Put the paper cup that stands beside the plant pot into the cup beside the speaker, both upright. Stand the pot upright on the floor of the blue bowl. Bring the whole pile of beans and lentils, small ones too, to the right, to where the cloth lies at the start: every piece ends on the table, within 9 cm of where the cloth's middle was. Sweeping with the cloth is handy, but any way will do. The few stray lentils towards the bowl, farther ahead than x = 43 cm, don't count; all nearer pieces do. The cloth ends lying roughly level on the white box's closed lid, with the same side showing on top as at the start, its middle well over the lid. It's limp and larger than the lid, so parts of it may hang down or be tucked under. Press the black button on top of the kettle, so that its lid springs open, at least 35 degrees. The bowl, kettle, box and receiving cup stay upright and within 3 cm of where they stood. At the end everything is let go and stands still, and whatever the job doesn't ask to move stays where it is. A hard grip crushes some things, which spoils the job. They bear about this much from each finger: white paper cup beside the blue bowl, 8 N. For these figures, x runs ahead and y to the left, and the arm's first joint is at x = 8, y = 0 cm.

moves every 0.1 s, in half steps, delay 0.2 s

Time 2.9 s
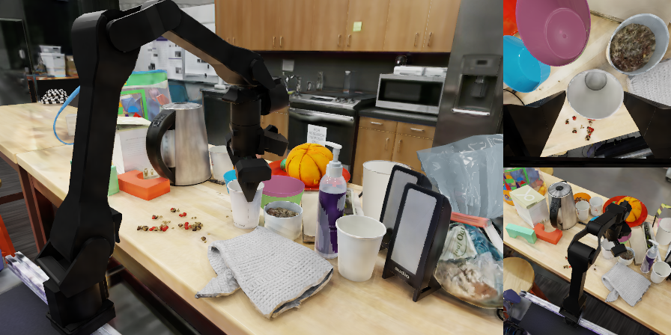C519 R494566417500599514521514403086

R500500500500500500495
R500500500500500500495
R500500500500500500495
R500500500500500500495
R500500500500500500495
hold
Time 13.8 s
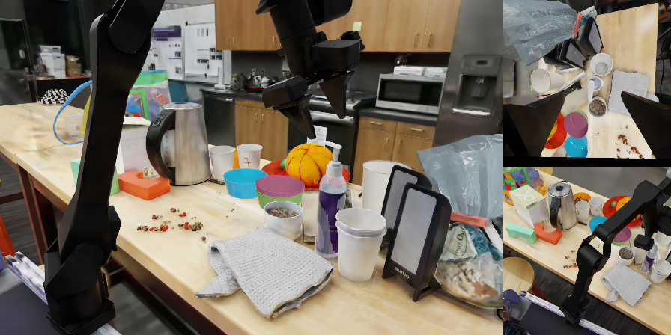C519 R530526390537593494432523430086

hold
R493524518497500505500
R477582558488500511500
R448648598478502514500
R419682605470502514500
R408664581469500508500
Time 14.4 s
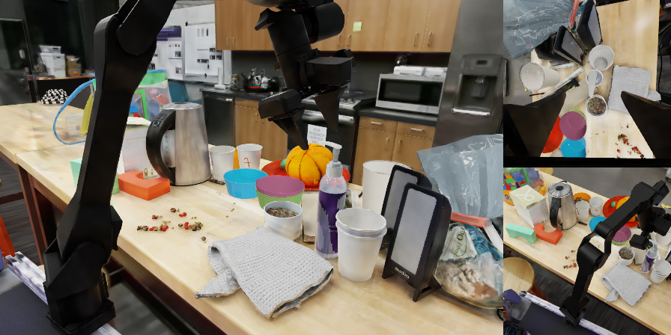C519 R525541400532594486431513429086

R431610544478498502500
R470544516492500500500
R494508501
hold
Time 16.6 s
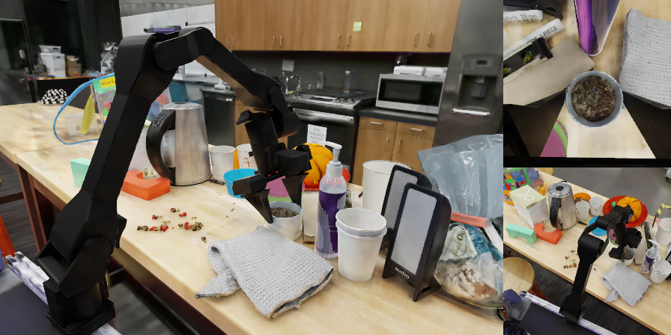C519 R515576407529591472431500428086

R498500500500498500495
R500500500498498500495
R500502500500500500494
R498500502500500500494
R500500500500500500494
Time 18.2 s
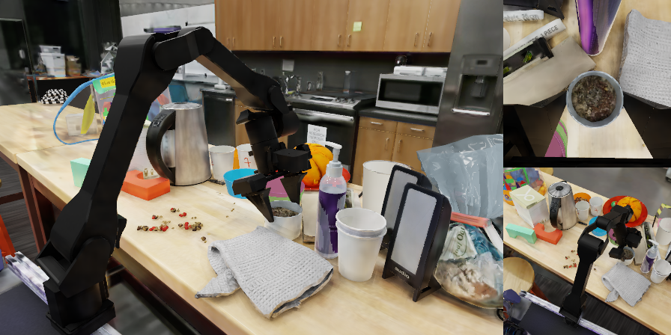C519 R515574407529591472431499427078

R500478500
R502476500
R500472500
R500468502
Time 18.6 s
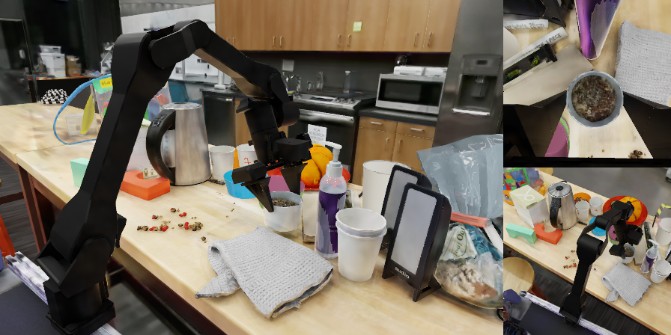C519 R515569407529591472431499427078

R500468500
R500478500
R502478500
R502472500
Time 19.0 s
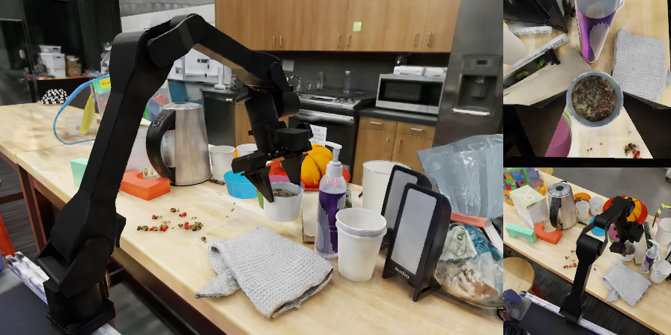C519 R515564407529591471431499427078

R500468500
R500466500
R500478500
R502488500
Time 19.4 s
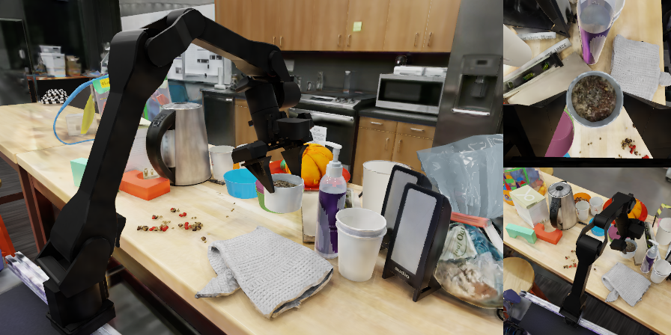C519 R515559407529591471431499427078

R502496500
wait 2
R498498502500498500500
R497498507500492502500
R496498511499482506500
R494498520500472508500
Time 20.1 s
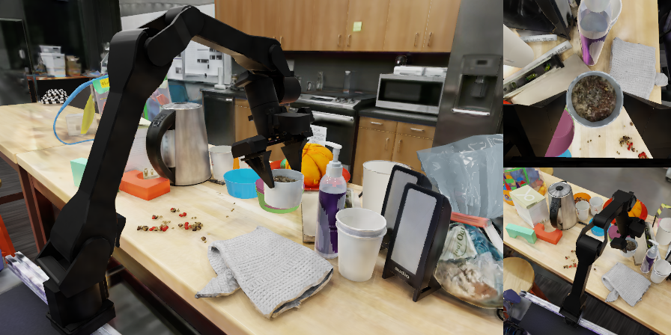C519 R514557407529591472432498426078

R488500525500462510500
R487500529500456512500
R486498531501450514500
R484498534501446514500
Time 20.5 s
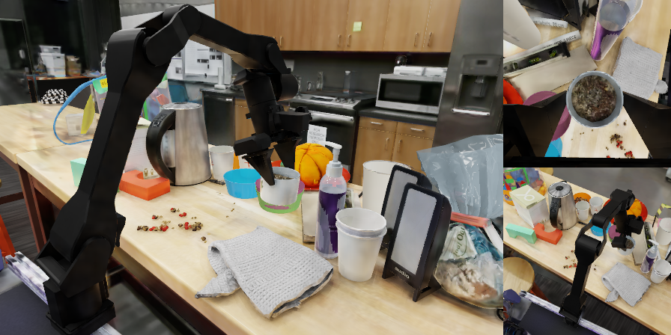C519 R513557411528593478449495414078

R483496536500442512500
R483494536502442510500
R481494536502442510500
R480496534502444508500
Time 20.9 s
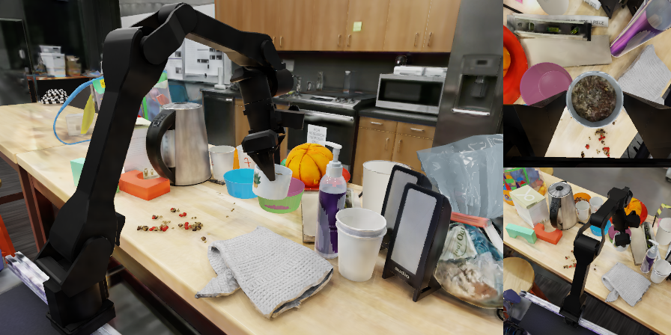C519 R508557418525596490490492401078

R482496532502446508500
R483494530503450506500
R485492527503456504500
R488496521502464502500
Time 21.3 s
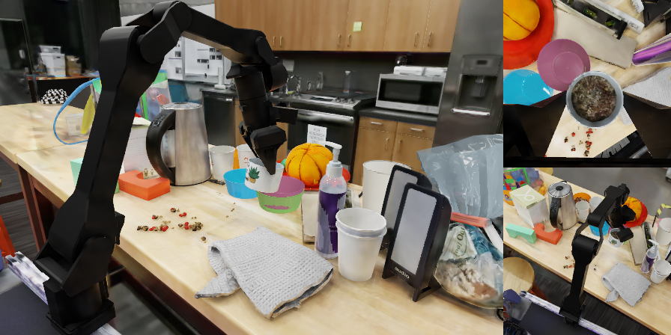C519 R505556424521598500528495404078

R491496516502472502500
R496498509502484500500
R499498504500494500500
hold
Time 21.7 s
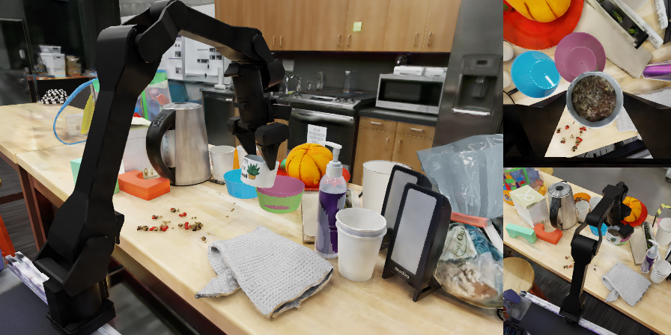C519 R503555427519598506547497412078

hold
hold
hold
R498500502502496500500
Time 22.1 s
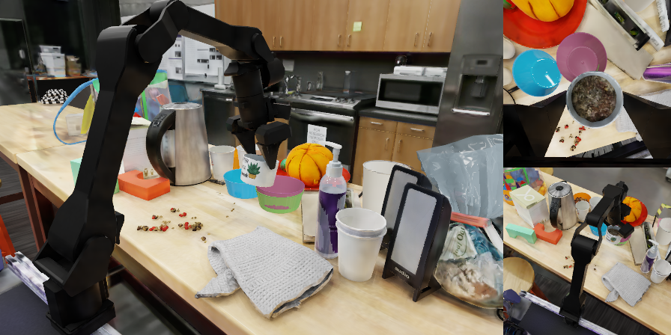C519 R503555427519598506547497412078

R492504514504484499500
R487508525506470501500
R481508536508456500500
R475508541512446498500
R470508546515440493500
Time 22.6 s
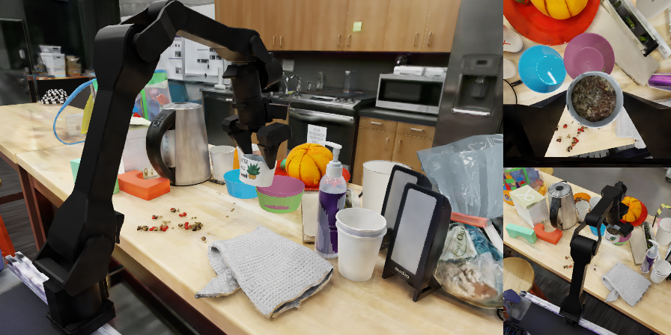C519 R501556431517598513562500421078

R467508549515436493500
R466506547515436491500
R469502541514442489500
R472502534514450489500
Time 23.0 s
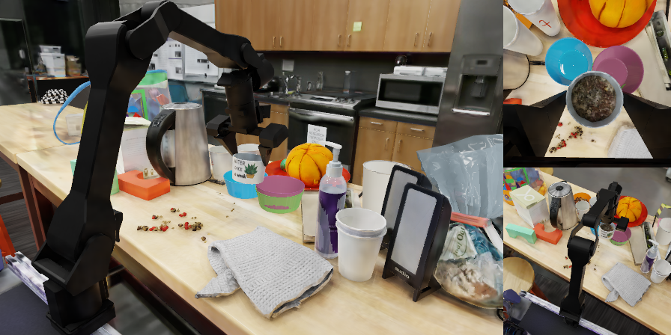C519 R496558439512595528587504450078

R477500527511462492500
R485498517507476495500
R495500507504490497500
hold
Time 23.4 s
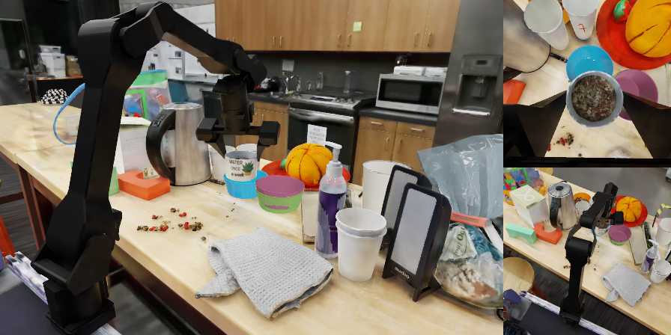C519 R491558445507592539598501480078

hold
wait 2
R503498518
R513504559
R518510590
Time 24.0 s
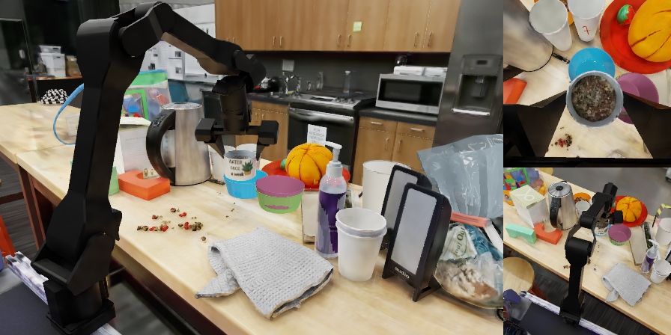C519 R491558446507591540598501483078

R513514577
R507510535
R503502507
hold
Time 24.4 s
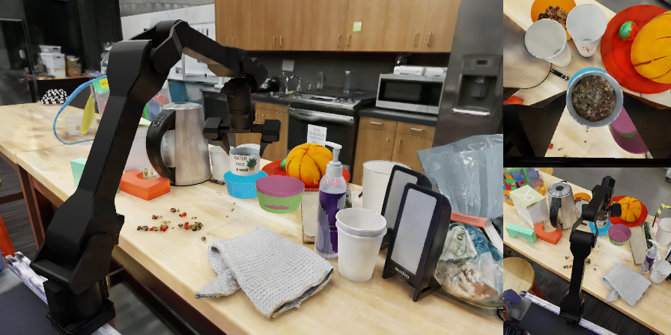C519 R493561460506591541599501483078

hold
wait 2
R500512500
R500524500
R500522500
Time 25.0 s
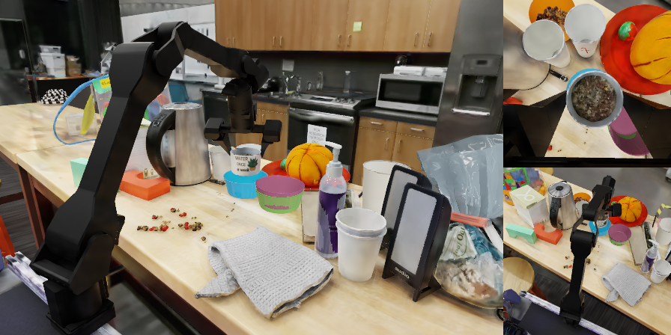C519 R493561460506591540598501483078

R500524500
R500526500
R500522498
R500516500
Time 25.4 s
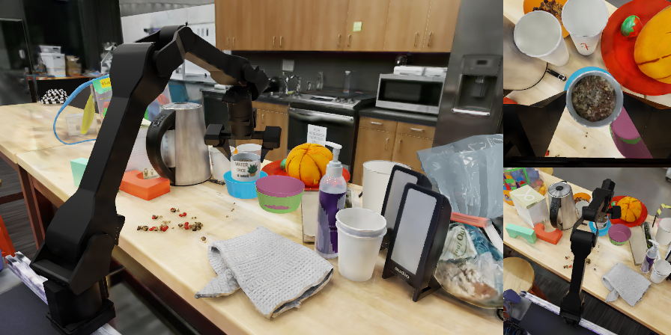C519 R493566460506591540599501483078

R500516500
R500518500
R500520500
R500522500
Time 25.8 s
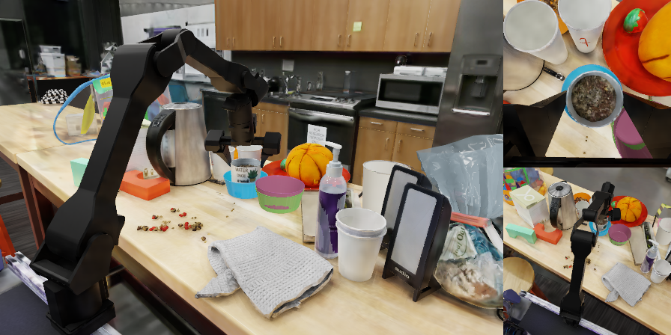C519 R493570459506591540599501483078

R500522500
R500522500
R500520500
R500512500
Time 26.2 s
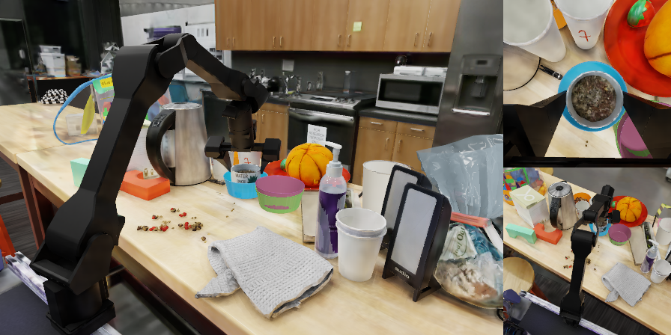C519 R493573460506591540599501483078

R498506500
R498504500500500500514
R500504498500500500507
R500502498498500500505
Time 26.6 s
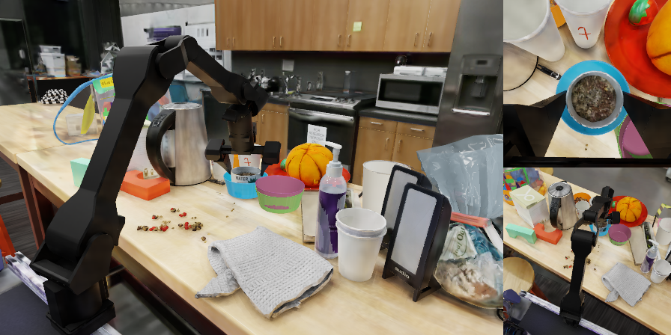C519 R494574460507591541599500483081

R500504498
hold
hold
R500488500
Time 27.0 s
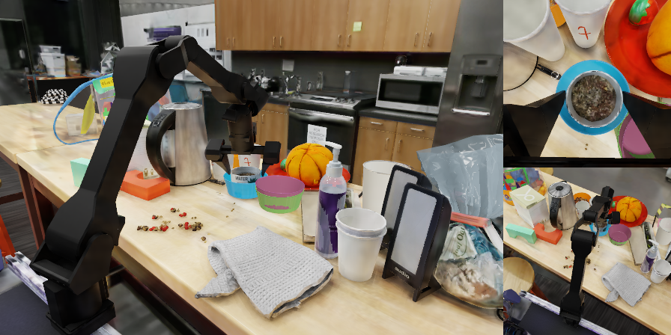C519 R493575460507591541598501483086

R500476500
R500470500
R498472500
R500474500
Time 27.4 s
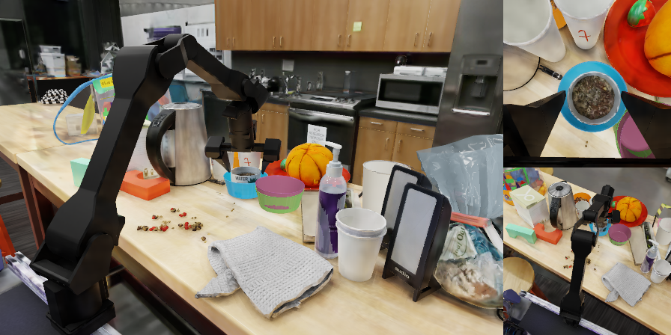C519 R493571460507591540598501483086

R502470500
R500468500
R500470500
R500482500
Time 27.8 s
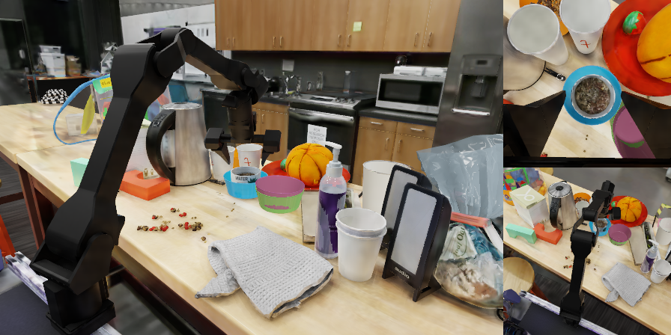C519 R493566460506591540599501483086

R500494500
hold
hold
R503500493500504500500
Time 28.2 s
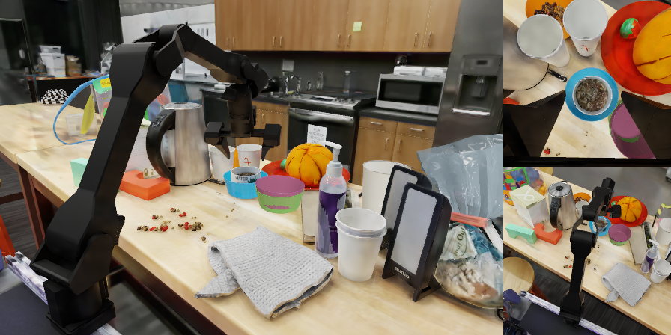C519 R493563460507591540599501483086

R513496473498516502500
R524492446498530502500
R535488418496544501500
R537490395496554501500
R537492375496564501500
